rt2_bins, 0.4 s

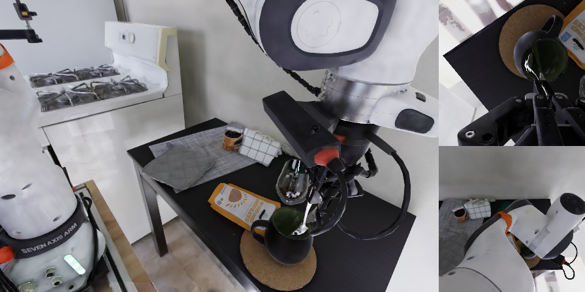R 377 -325 233, 3 6 -100, 52 85 6, 4. Camera 71 -422 511, 55 64 -54, 76 -65 1

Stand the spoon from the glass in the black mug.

0 127 126 109 132 126 128 255
